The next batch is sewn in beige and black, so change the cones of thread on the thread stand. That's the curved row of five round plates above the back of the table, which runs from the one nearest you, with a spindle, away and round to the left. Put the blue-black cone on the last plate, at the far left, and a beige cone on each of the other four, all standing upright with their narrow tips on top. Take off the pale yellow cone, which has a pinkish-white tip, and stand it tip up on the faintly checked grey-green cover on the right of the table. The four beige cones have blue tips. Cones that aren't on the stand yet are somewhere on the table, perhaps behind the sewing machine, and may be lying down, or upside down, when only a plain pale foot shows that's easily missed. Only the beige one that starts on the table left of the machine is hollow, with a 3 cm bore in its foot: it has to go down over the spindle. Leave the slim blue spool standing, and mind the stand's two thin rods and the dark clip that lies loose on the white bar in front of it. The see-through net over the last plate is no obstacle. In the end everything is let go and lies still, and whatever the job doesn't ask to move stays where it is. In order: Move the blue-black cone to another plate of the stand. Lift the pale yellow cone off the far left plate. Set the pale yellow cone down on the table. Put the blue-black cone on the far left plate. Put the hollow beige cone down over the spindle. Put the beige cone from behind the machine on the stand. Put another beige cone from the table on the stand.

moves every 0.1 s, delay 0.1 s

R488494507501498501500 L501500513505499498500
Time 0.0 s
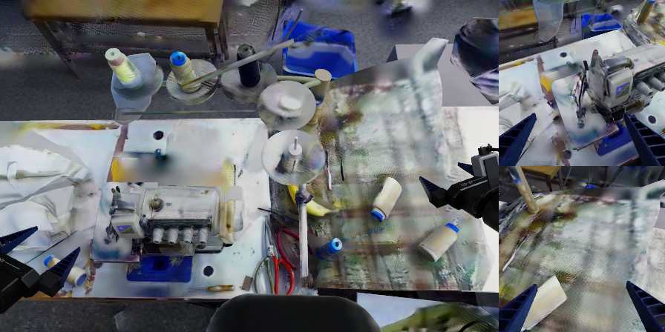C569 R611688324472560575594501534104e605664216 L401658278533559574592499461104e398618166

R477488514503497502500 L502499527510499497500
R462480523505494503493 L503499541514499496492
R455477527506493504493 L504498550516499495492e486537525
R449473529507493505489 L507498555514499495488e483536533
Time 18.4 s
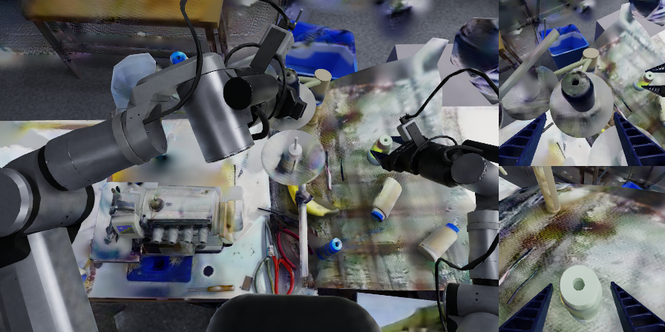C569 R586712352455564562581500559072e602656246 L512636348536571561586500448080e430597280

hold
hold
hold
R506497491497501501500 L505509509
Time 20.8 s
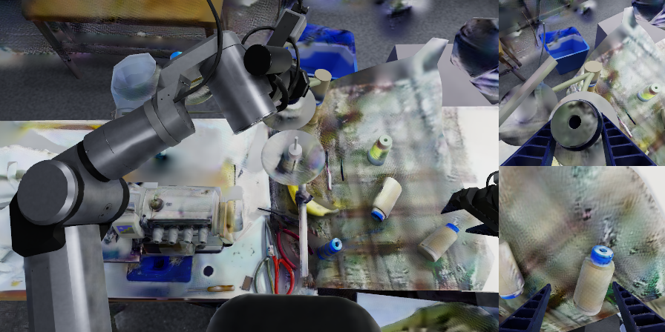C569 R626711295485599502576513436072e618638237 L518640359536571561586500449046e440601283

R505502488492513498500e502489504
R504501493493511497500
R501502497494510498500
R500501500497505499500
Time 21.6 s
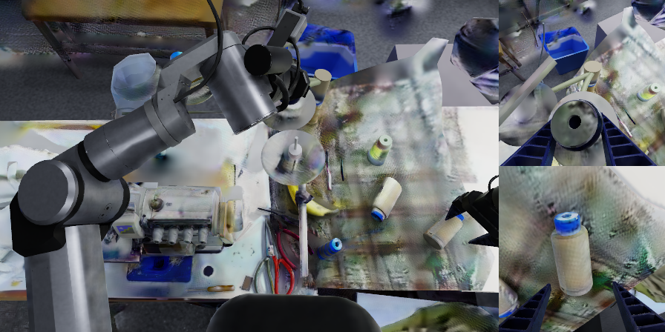C569 R628712291489599492561501421072e618636240 L518640359536571561586500449046e441601283

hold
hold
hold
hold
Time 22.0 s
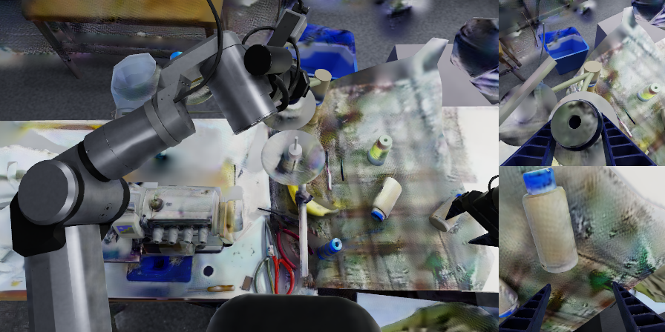C569 R628712291489599492561501421072e617636240 L518640359536571561586500449046e440601283

hold
R507500515503498496500 L490490495498500500490
R514500529506496493500 L481480489497499500490
R515499537507496492509 L466465487498497500490
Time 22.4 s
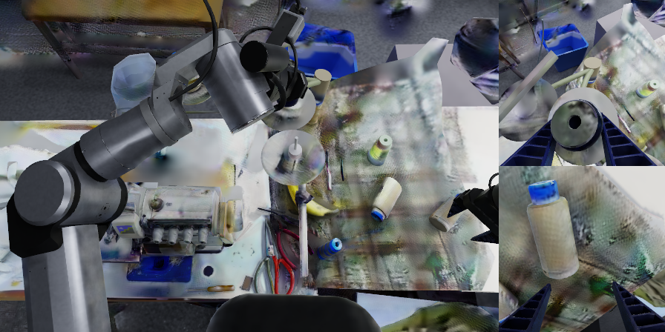C569 R631712296494600496563501422072e616635243 L514637357535573559586499449046e437599282

R516499537506496492509 L460460484497497501490
R511510529505497494506 L450460492498496500490
R508523519504498496500 L446464498499495500490
R504533507 L439471507500493500490
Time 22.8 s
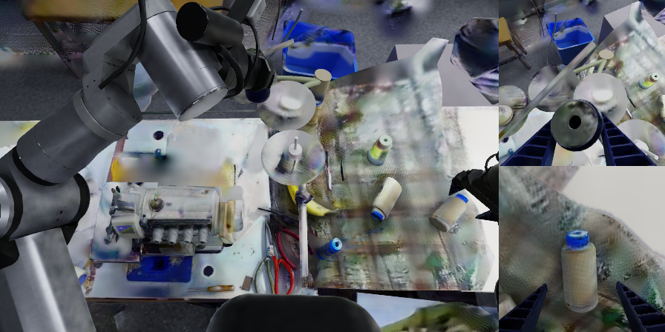C569 R636716308504600504567500426082e611636251 L494623353531575558589498455046e426593278

R501534503 L440475513502493500490e474500491
R500529500 L436484519502492500490e476506492
R500523500 L437491521501492499490
R500513501500501501489 L436498525502492500490
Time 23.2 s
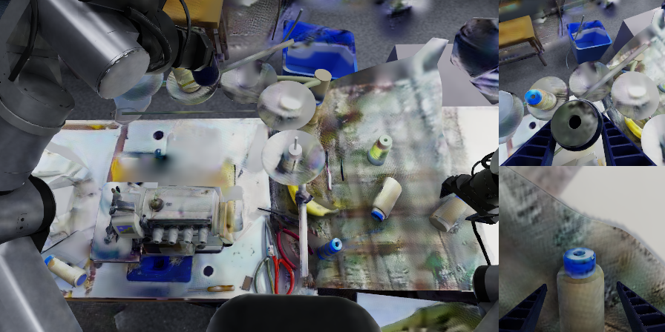C569 R637728309504600504567500426082e607640255 L469615358525574562593499463046e417593274

R499506501500501501489 L437502527502492500490
R500501501500500500460 L440512529501491500490
R499501500500499500460 L442517530502491500490
R499500501500500500460 L446528531502491500490
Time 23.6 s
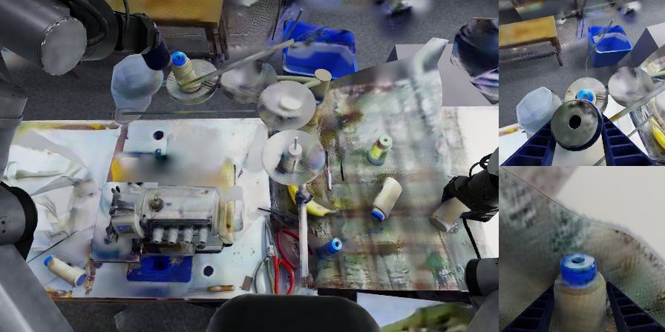C569 R637730309503600504567501426047e605640257 L445619370518572567596501473046e411596272

R499500500500500500460 L449534533502491500490e497521504
R499494500500500500460 L457543532501492499490e501525507
R500488500500500500460 L467547530501493498490
R502479501 L476549523501494499490
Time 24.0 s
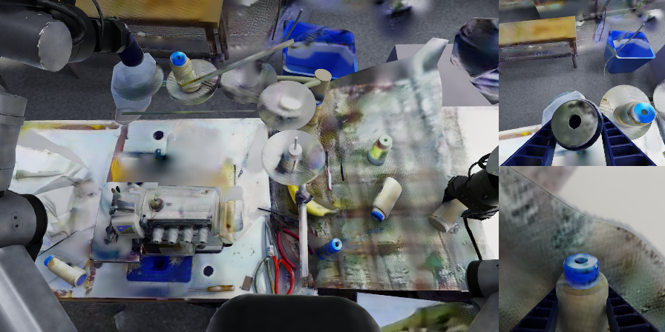C569 R636727309504600503567500426047e606639256 L426635382510570571599501485046e410604273

R500474501 L484548516500496499490
R500483501 L492542508498498499490
R500494501 L496535503
L499526501
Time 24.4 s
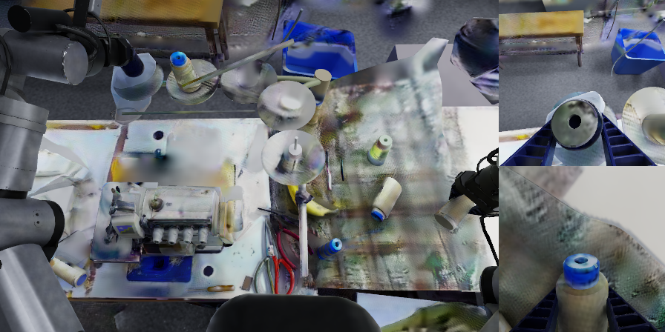C569 R636721309504600504567500426047e609637253 L422650387508570571599500488046e411611275

L500522499
L501510500
L501503500
hold
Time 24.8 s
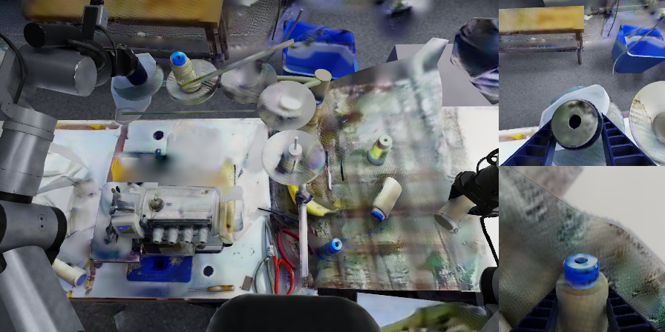C569 R636721309504600504567500425047e609638253 L422657386508571570599500489046e410615274

hold
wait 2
L501499500499500500526
L501499500499500500526
L500499500500500500522
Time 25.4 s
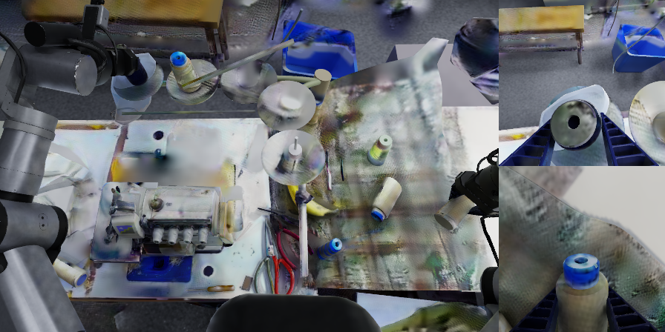C569 R636721309504600504567500425047e609638253 L422657387508571570599500488066e410615275

L499501500500500500505
L498501500
L498501500
hold
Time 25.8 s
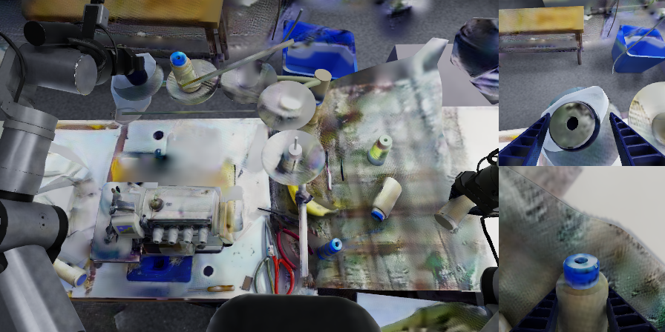C569 R636721309504600504567500425047e609637253 L422657387508571570599500488070e410614274

R494491510503496501490 L499503491497500499500
R488482520505493502490 L497505482495500498500
R482473533509489502490 L494506478494500497500
R477467541512486502490 L494506477493500497500
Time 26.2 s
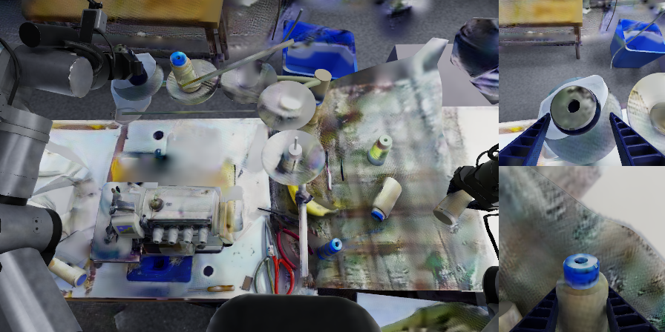C569 R632715316500599510573507432047e610636253 L421659381511575566599496488070e407614272

R473463546514484501490 L491508472492498496500
R471461547515483500490 L488510468490497496500
R469461547516483500490 L481515462488495496500
R469461547517483500490 L477517459487493494500
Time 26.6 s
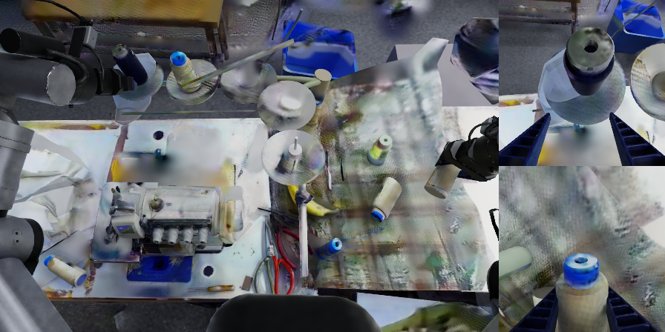C569 R620700334494595530586520454047e610633254 L417663367513583555599488494070e400614267

R467461545517484500490 L471520459487492495500
R465461544518484500490 L471521461488491495500
R462462544519484499490 L469523458487489495500
R461462542519485499490 L465525454486488495500e482507479
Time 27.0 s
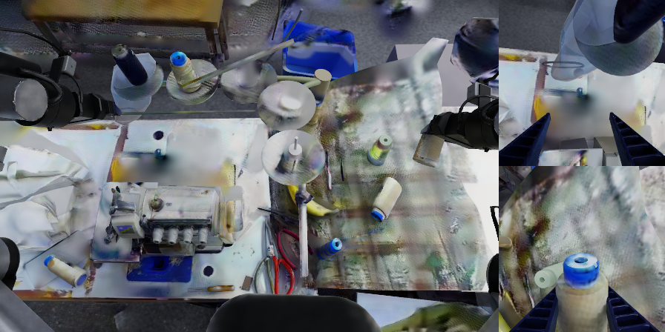C569 R606684352485585551594528481047e609632256 L405672349514590540597480511070e393614259

R458462541519484498490 L466525452486488496500e483507478
R459462540519485498490 L468525451486487496500
R457462539520486498490 L469524450486487496500
R456462538520486498490 L468525449486487496500
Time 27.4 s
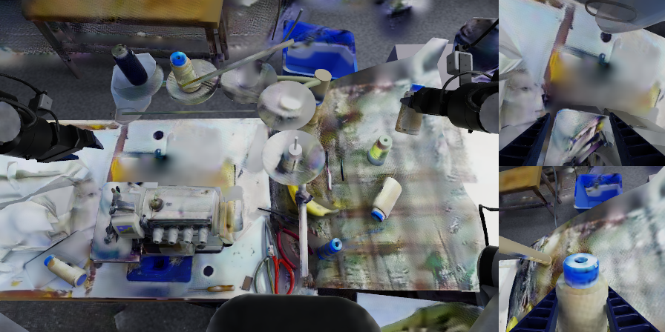C569 R589669368473569568596527510047e605634260 L393682329515596524592477533070e387615250

R454464535521486497490 L469525449487487497500
R453464534521487498490e482512513 L470524448487486498500
R451466532521488497490e480514513 L472524448487486498500
R450464531522489498490 L472525447487485498500
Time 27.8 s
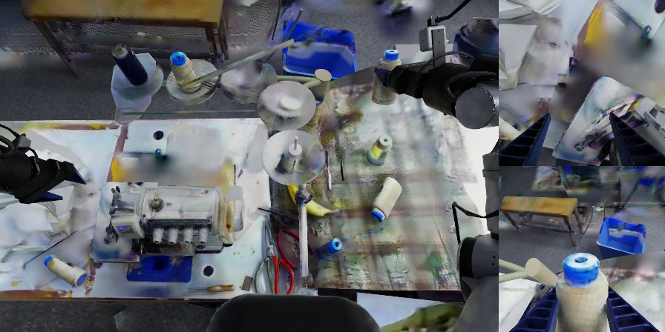C569 R570654381461547579592517535047e599637264 L382692307518598509582481554070e383614242

R447467527523490498490 L472525446486485498500
R444470525523490498490 L473525445486485499500e494504483
R440479520522491498490 L476524446487485499500
R438486517521493498490 L478523448489485499500
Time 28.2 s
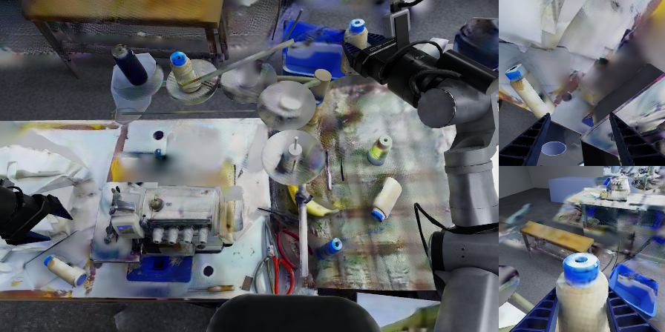C569 R547641391451520585586500550047e589643268 L373702285521598494568490573070e380614235

R438497509518494498490 L481521455491485500500
R442502504514495499490 L485520460491486500500
R449505499511496499490 L492519473493487500500
R452505497509496500490 L497520482495486499500
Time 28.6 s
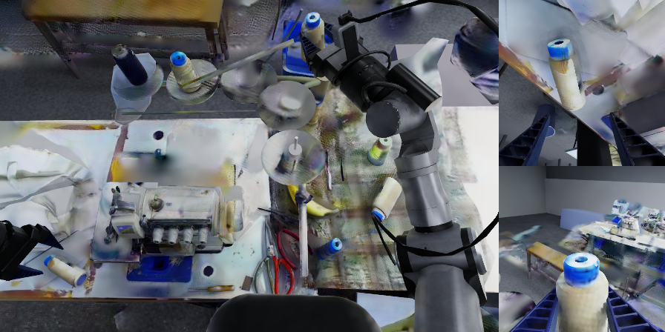C569 R526640393445503584583487555047e579650269 L368709270523596487554498584070e379615231

R457506494506496500490 L500513491498492499500
R459506492504496501490 L499505496
R463505490502496501490e483510498
R464505488500495502490
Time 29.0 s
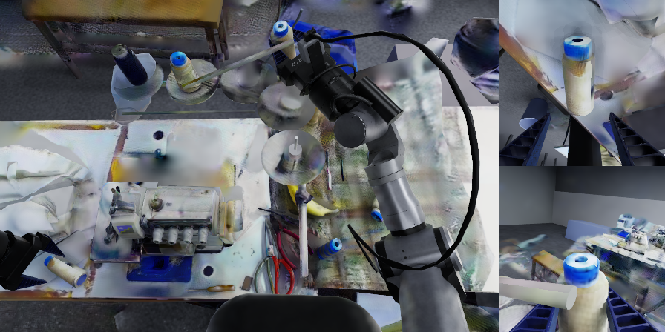C569 R508642389440496580579483558047e571654269 L368714267526596487545500589070e379617230

R469504488499495503490
R471505488497495502490
R473509488492493503490
R475511489489493504490
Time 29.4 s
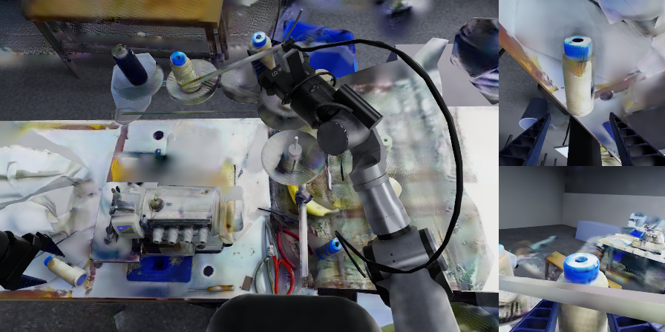C569 R497645384434498575575491565047e567656268 L368714267525596487545500589070e379617230

R486513494490495504490
R493515498493497503490e503496503
R499510500496499501490
R499503500
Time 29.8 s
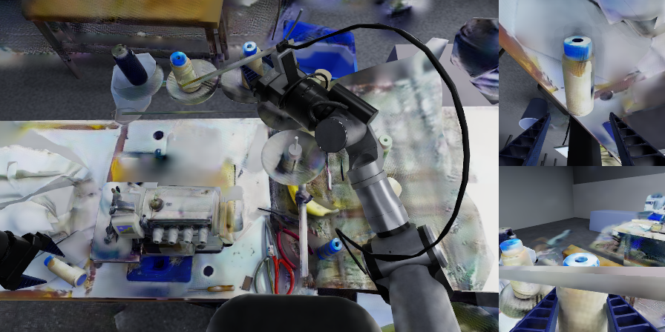C569 R494650382431504572572502569047e567655269 L368714267525596487545500589070e379617230

R498499500
R498499500
R498499500
hold
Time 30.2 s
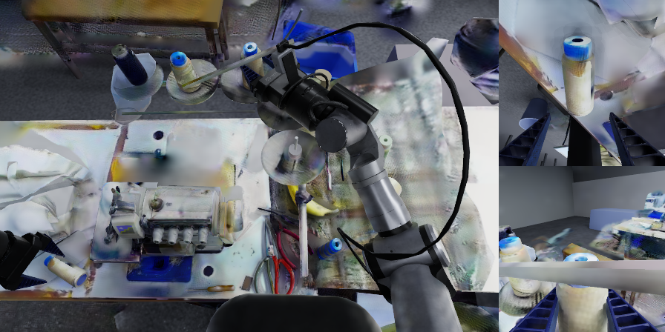C569 R494650382431504572572501569047e568654269 L368714267525596487545500589071e379617230

hold
hold
hold
R500500500501500500526
R500500500501500500526
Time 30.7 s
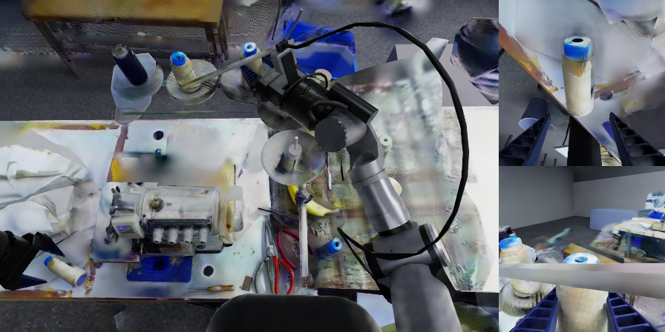C569 R494650382431503572572500569050e568654270 L368714267525596487545500589071e379617230

R500501500499500501522
R500502500499500500505
hold
hold
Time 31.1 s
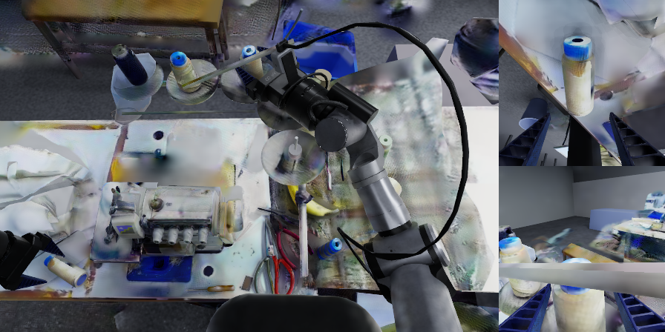C569 R494650382431504572572501569072e568654269 L368714267525596487545500589071e379617230

hold
R507498493499499500500 L502513498
R514496486497498500500 L504527496
R523496483497499499500 L506535493
R524496483498499499500 L504533494499501499500
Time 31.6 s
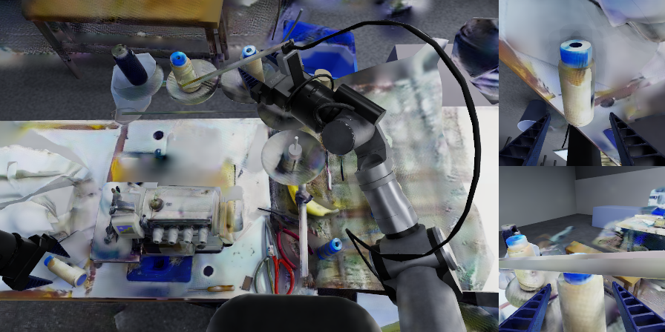C569 R498649378429506570571503571072e574655267 L369722266525596487545500589071e380622230

R531497479497501499500 L504526496
R539497476495503500500 L505519499
R549499473494507500500 L503511500500500500492
R557503472492510499500 L503507500500500500492
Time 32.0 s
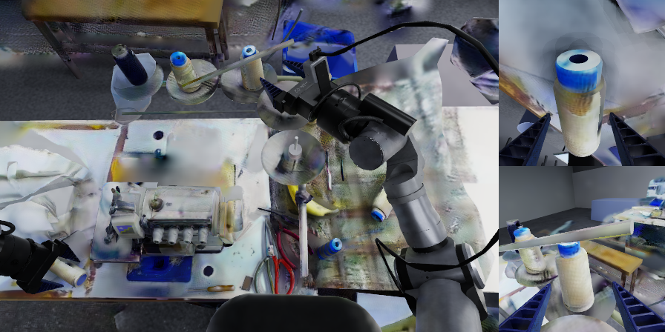C569 R514649369433512573574509567072e586658259 L371730265526596486546500589068e380628231

R560508472491513499500 L501502500501500500460
R561510474490515499500e521510466 L501501500500500500460
R554516474490516498500e514512468 L499500499500500500460
R551517475491517498500 L500500500500500500460
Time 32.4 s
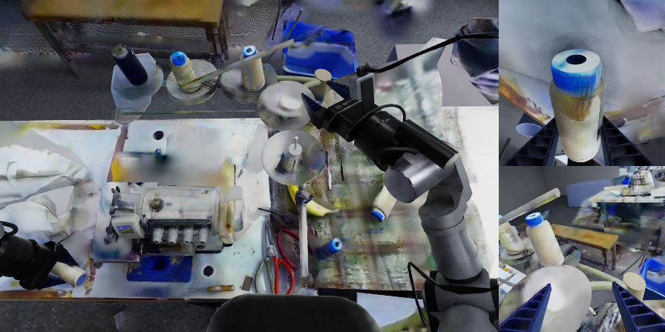C569 R538654359450525583586516548072e596661246 L371731265526596487545500589044e380628231

R543524474492515497500 L500494500500501500460
R540527476492515496500 L500488500500500500460
R535535473491516496500 L499479500
R531539472492517496500 L500475499
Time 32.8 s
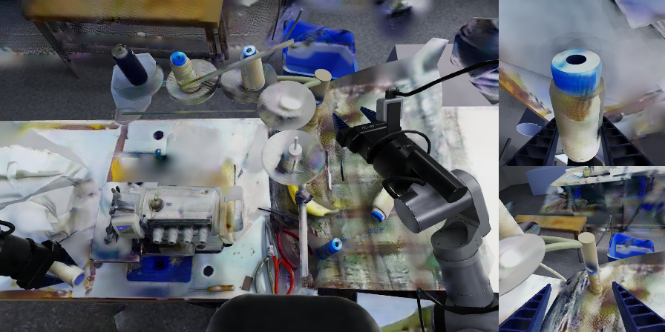C569 R556666349472538588596515524072e597666235 L371726265526596487545500589044e380625230

R528546468492517496505 L500484500
R526549465492517497505 L501495499
R524550462491518497500e473522464
R523549461492518496500e469520464
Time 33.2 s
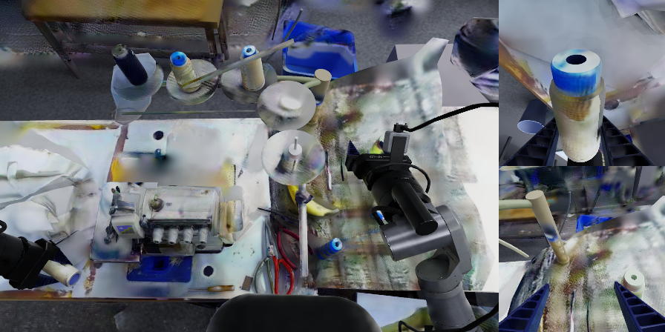C569 R569686336498549587599510496076e591674221 L371722265526596487546500589044e379621229

R521547458493518497500
R521548455493518498500
R518543457494516498500
R516539458495515498500
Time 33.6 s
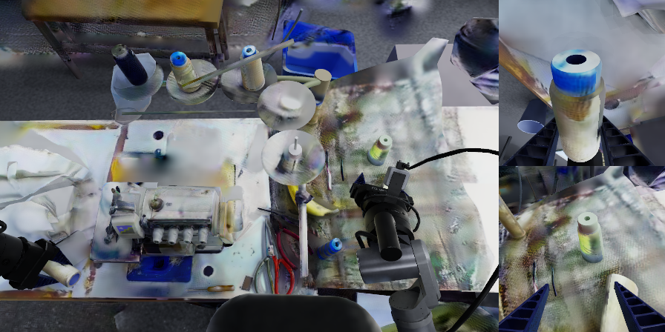C569 R578702322520555581596505473076e581679207 L371722265526596487546500589044e379621229

R513533465496514498500
R510531470497514498500e490498482
R507522482500513499500e497499493
R505518491501511498500
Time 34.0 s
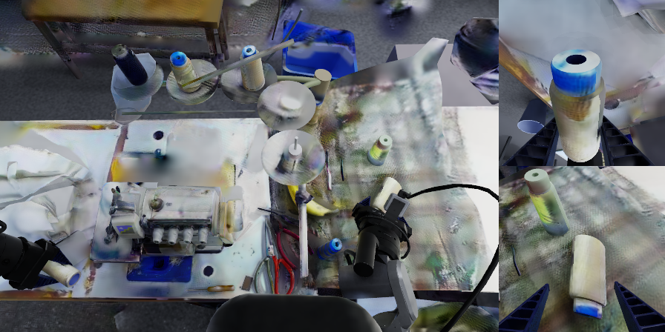C569 R585715308540557572587500451076e573680198 L371722265526596487545500589044e379621229

R502509497501506499500
R498504500e502500501
Re506499501
hold
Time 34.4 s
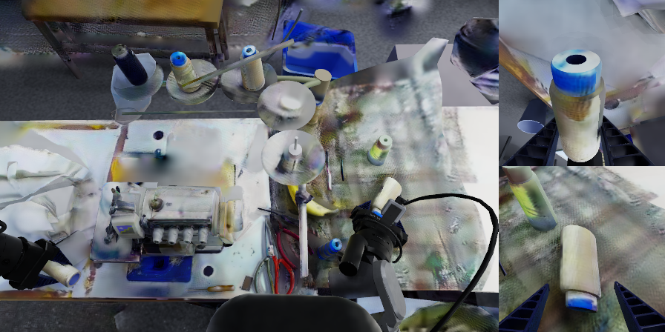C569 R585718307545556570584500446076e571680198 L371722265526596487545500589044e379620229

hold
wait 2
R506507509 L501491503500502500490
R512515519 L503481506500504500490
R518516523e520499522 L504469512501507500490
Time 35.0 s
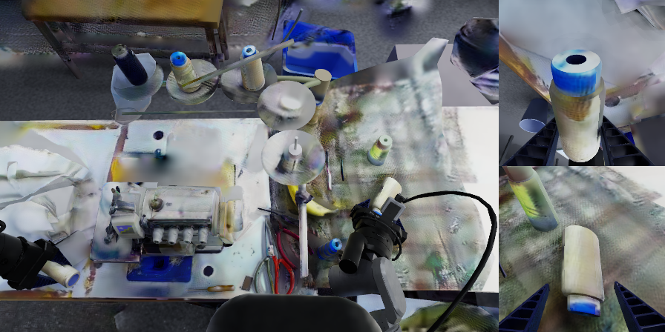C569 R587721311544556570584501446076e573680201 L371718265525596486548501588044e379617229

R518516521e522498522 L506462515502509500490
R513512518 L508455521504510500490
R509510513 L510451523504511500490
R507506508500500500491 L515446526505512501490
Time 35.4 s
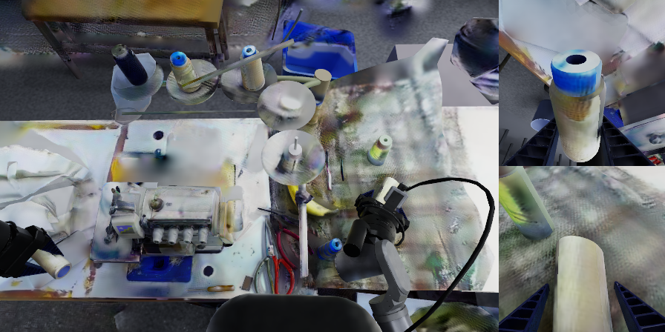C569 R592726319544556570584500446076e578680208 L374701272524596485559498581044e380608230

R505503504500500500491 L518444529507513501490
R503500502501500500460 L523444530508514501490
R502499500501500500460e508497502 L527445530509514501490
R502499499500500499460e509497502 L531448530511514501490
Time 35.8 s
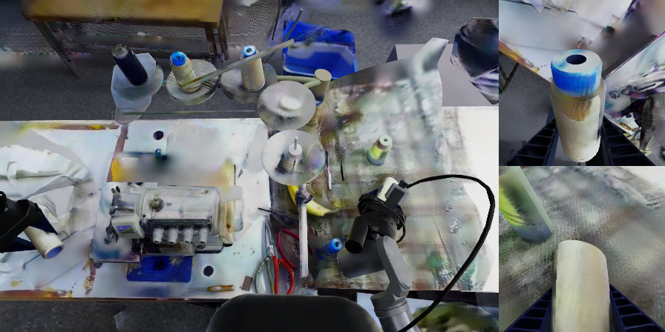C569 R593727319544556570584501446053e579680209 L382678283519598491573492568044e381599231

R500499500499500499460 L535450531512514501490
R499493501500500500460 L540453529513514500490
R500487501501500500460 L545456529515515499490
R501478500 L548460525515515500490
